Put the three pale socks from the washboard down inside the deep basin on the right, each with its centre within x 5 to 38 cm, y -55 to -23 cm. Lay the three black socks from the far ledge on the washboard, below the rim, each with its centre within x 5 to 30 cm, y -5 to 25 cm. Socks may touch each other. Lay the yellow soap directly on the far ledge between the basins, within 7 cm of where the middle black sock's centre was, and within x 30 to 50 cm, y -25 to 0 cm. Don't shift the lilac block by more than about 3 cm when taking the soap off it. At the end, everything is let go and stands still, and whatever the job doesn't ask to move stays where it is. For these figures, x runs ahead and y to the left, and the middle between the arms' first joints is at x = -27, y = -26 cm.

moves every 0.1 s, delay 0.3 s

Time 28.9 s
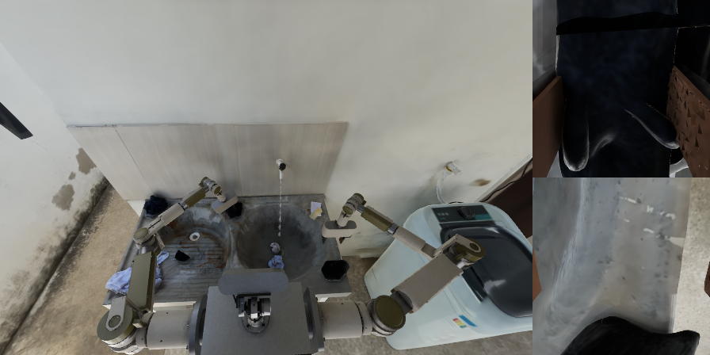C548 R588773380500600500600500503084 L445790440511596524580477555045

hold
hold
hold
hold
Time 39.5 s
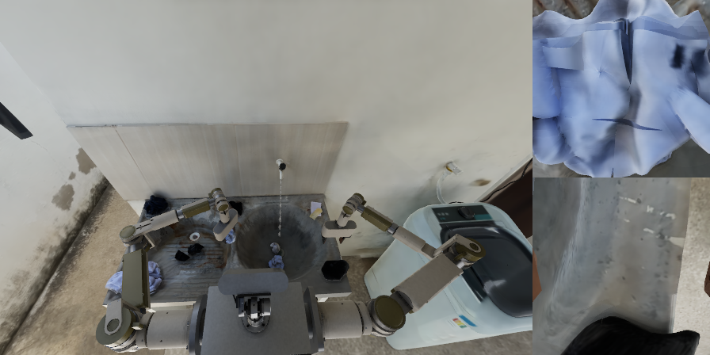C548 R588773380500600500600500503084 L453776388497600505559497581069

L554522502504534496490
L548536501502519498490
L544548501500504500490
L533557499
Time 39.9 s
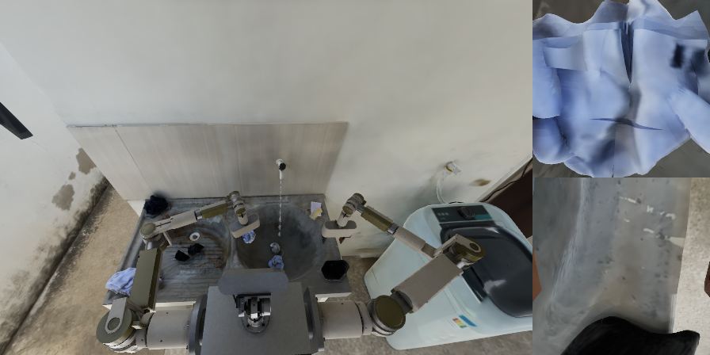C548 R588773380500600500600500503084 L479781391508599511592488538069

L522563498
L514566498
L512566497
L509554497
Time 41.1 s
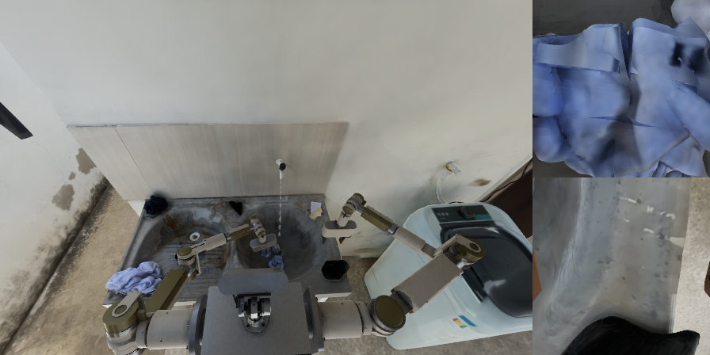C548 R588773380500600500600500503084 L501835394511599511595487529069

hold
R496496512503506498475 L500500501500500500517
R492492524507511497475 L500500500500500500517
R486487541512518495491 L500499500500500500510
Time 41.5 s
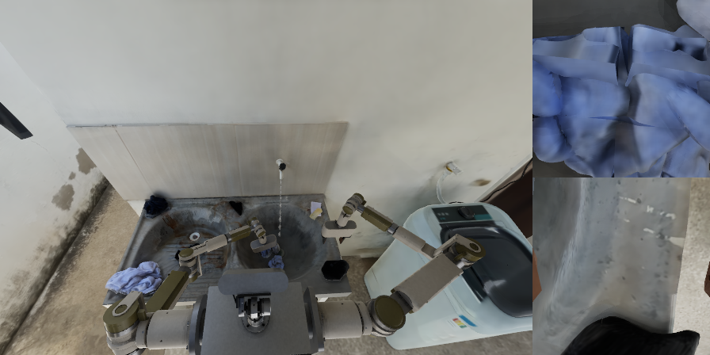C548 R588773380500600500600500503084 L501837394510599511595487529069

R483483553515524493500
R480483558517526492500 L497486501501499501500
R479485560518528492500 L495473501501497501500
R479493557516525493500 L490455506503496502500
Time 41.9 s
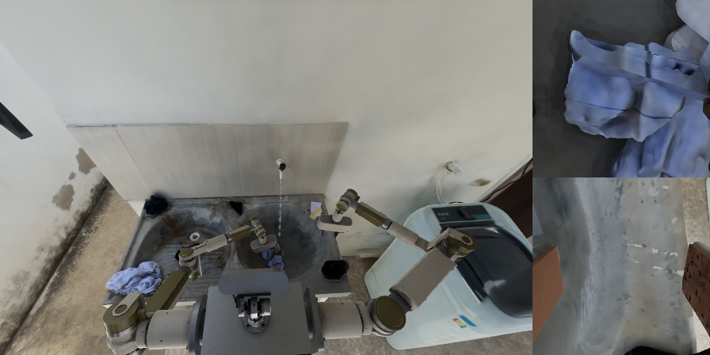C548 R584769392507599512598496479060 L501837394510599511595487529085

R480500554514523493500 L485443509504495504500
R485505540510517495500 L483437512504494504500
R488509527507511496500 L482436513504494504500
R495506513504506498500 L480437518505494504500
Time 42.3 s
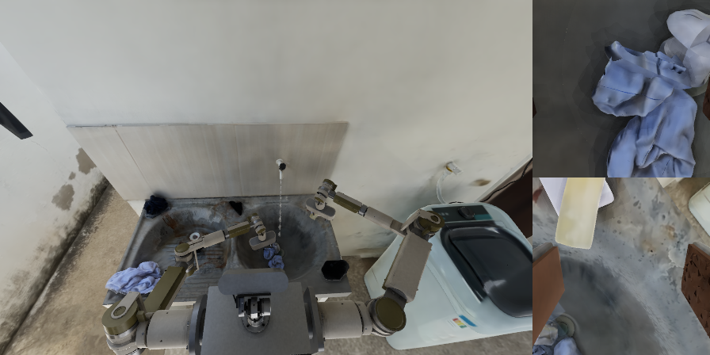C548 R577764417526592530580497440060 L498823395506599514594489533085

R496502503 L479439521505494504500
L474446530505493504500
L471452538505492504500
L468461546505492505500
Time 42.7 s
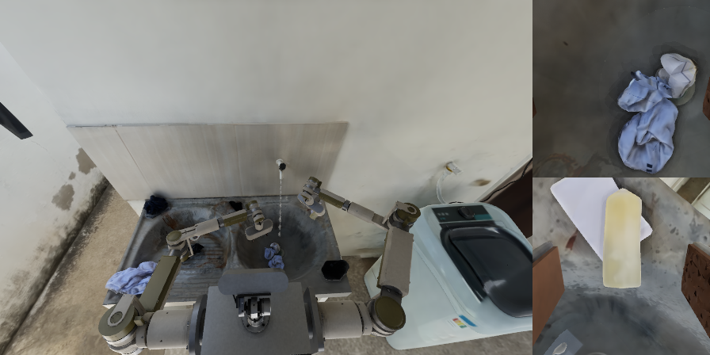C548 R572766427534587534571500429060 L489797400498598520591493542085

L468468552505493505500
L468477555504493505500
L468482556504493504500
L469485553504493504500
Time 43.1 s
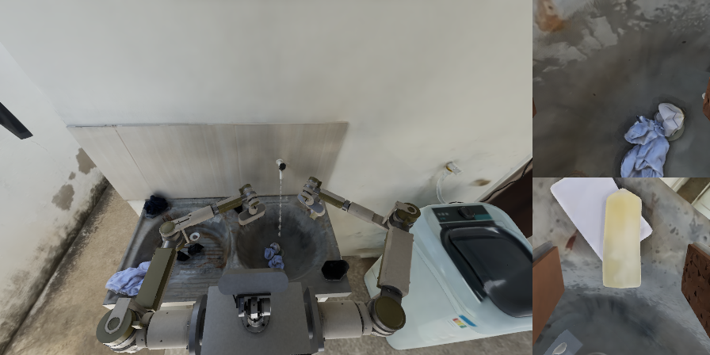C548 R572766427534587534571500429060 L476779416489596525586497551085

L470486551504493504500
L479490538503495503500
L486493527502497502500
L494497512
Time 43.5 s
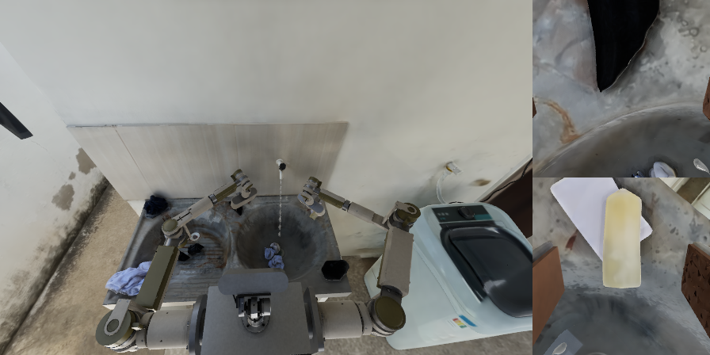C548 R572766427534587534571500429060 L462772439480594529581499559085

L499499502
hold
hold
hold
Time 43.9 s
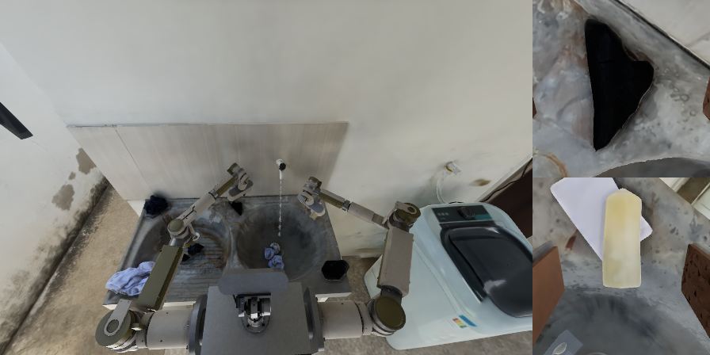C548 R572766427534587534571500429060 L456769449476592531579500562085

R499510499 L499510501501498500500
R498520498 L499521502502497501500
R497529496 L499531502502496502500
R497534496499501500500 L499536502502496502500
R499529498 L500530501501497502500
R501521500 L501522500
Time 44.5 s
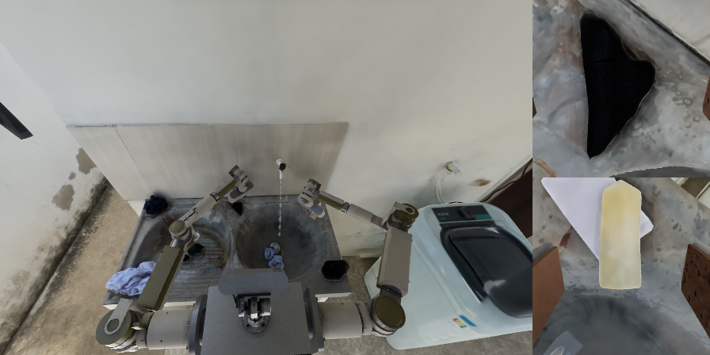C548 R573772427535587534570500429060 L456775449474591532576499564085

R503516502 L502517500
R503514502 L500516499
R504513503 L500514499
R505513504 L500514500
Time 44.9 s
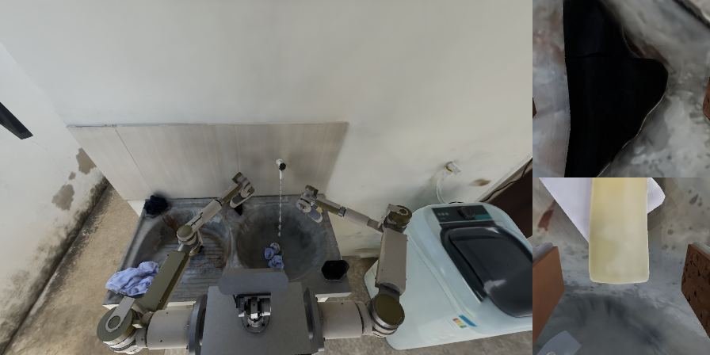C548 R572782426535588533570499429060 L456786450471590532574500567085

R503508502500500500495 L500509500500500500495
R501503500500500500495 L500503499500500500495
R500500500500500500492 L499502499500500500492
R500500500500500500492 L500499499500500500492
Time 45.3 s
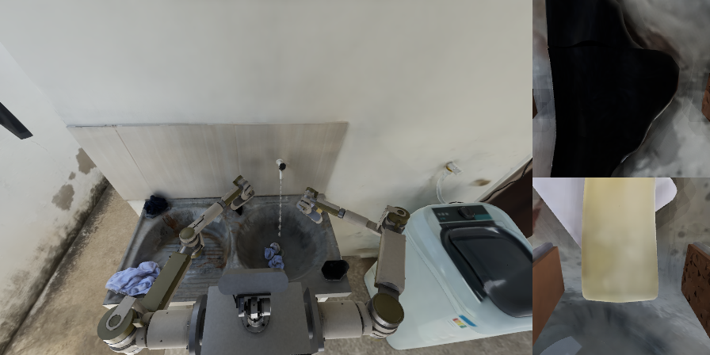C548 R573787427535588533570500428058 L456791450471590532574500567083

R500500500500500500492 L499500500500500500492
R500500500500500500492 L500500500500500500492
R500500500500500500492 L499500500500500500492
R500500500500500500492 L500500500500500500492
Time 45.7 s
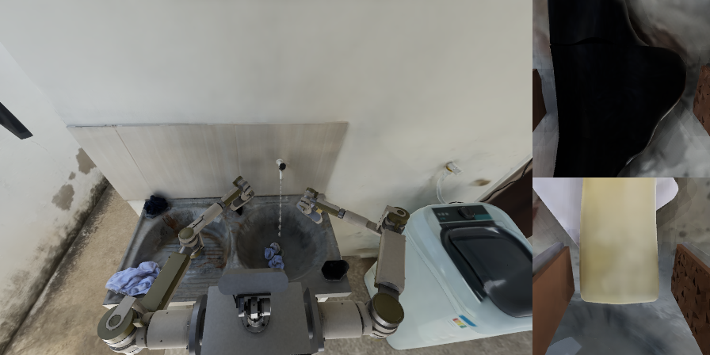C548 R573788428535588533570500429048 L455791450471590532574500567073

R500500500500500500492 L500500500500500500492
R500500500500500500492 L500500500500500500492
R500500500500500500495 L500500500500500500492
R500500500500500500495 L500500500500500500492
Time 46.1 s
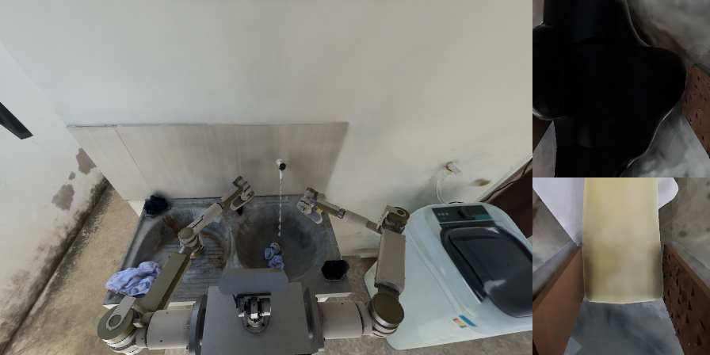C548 R573788428535588533570500429037 L455791450471590532574500567063

R500500500500500500506 L500500500500500500492
L500500500500500500492
L500500500500500500495
L500500500500500500506
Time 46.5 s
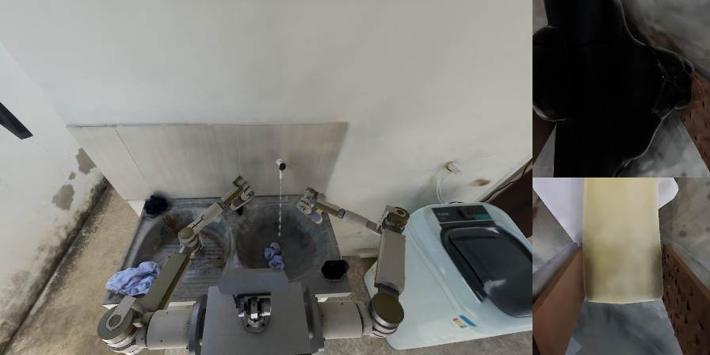C548 R573788428535588533570500429036 L455791450471590532574499567058

R500490499 L499487499
R499479499 L499474498
R495468496 L496460494
R492463492 L493452487
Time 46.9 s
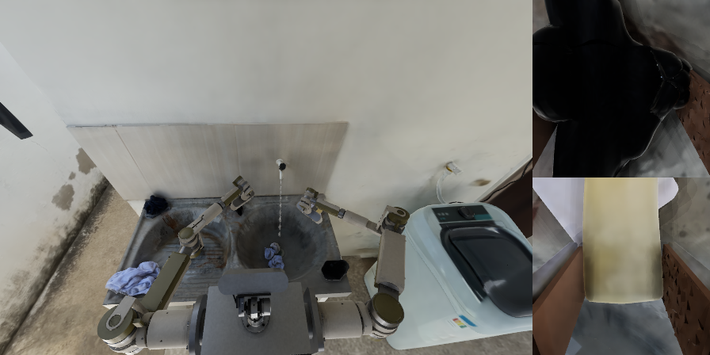C548 R573787427535588533570499428036 L455791450471590532574500567057

R491470492 L490461487
R491478493 L491473488
R495489496 L494487493
R498497500 L498496499
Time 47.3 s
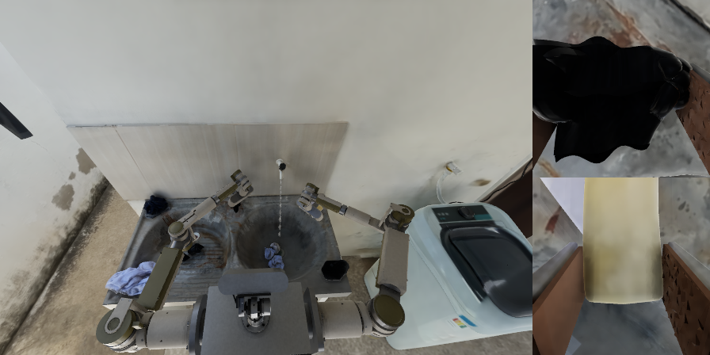C548 R571775425535588533570499429036 L454775445471590532574500567057

hold
hold
hold
hold
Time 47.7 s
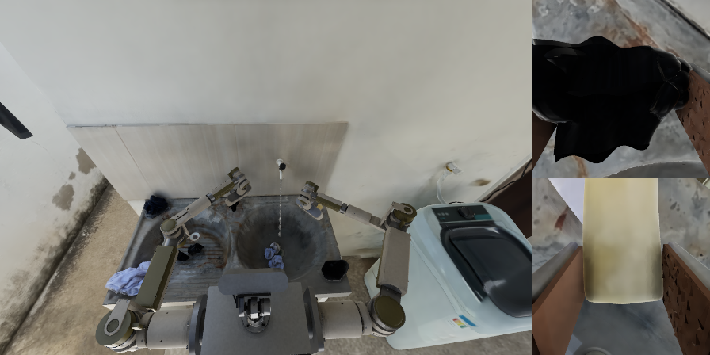C548 R570771423535588533570499428036 L452770443471590532574500567057

R488502493500494500500 L494504489497502499500
R476503486500488500500 L488507477495504498506
R460506479499480500500 L478511463492507496500
R447507475498473500500 L472515451489510495506
R439507476498470501500 L467517446488510494500
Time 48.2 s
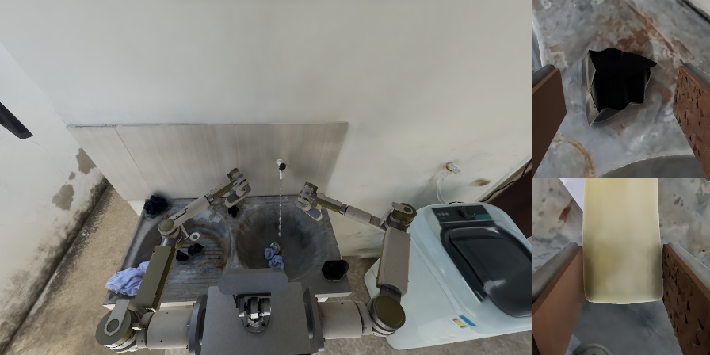C548 R567771421533588535574500432036 L451771439473591531576501566053

R436507480498470501500 L466517445488510494506
R434506486498470500500 L466517444488510494500
R432504490498470500500 L467517443488511494506
R431503496498470501500 L467517444488511494500
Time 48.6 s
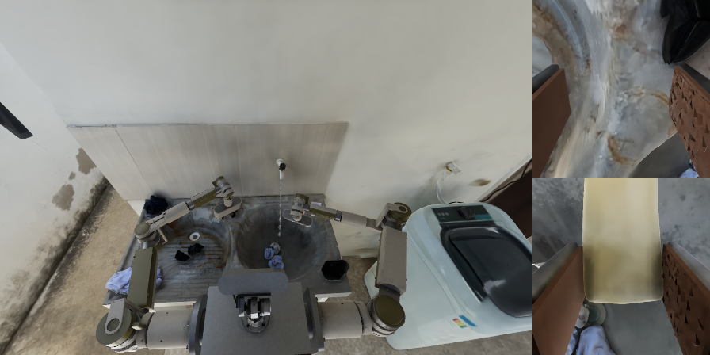C548 R544774411516589543594499466036 L441777418484597519584503554049

R431503501498470501500 L467518444488510494506
R433504507499470500500 L474521455489508495500
R434505512499470500500 L480523467491507497506
R436507519499475500500 L487522478495504498500
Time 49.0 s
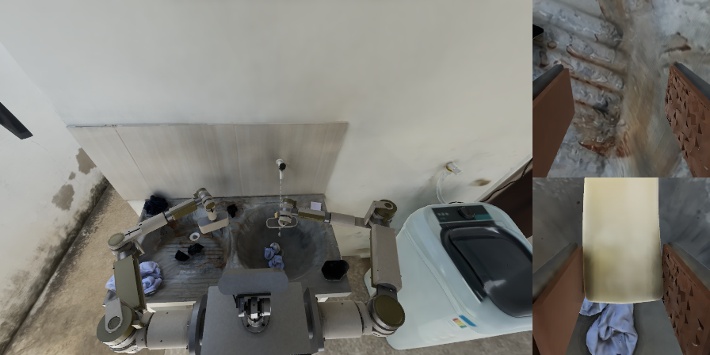C548 R515775407495590543599499513036 L429784393496600503593503538045

R438507525499481500500 L491521484499500499506
R440508530499482500500 L493522488
R443509535500482501500 L494523491500500500506
R450509533500483501500 L495523493
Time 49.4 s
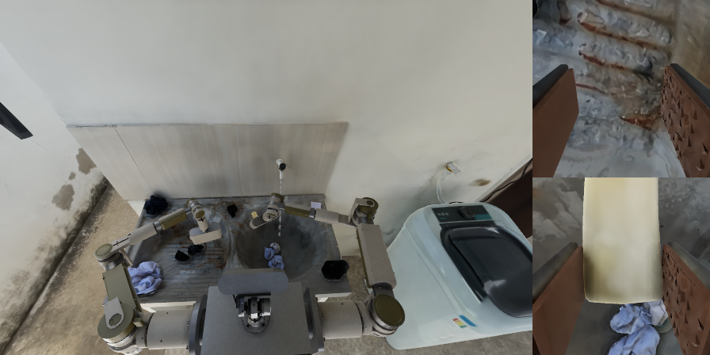C548 R487778413479591537586499551036 L422793380501600493595501530040

R455509529499485500500 L497522494499500500506
R469511519499491500500 L498512497
R480513510500495500500 L499503499500500500506
R489514506
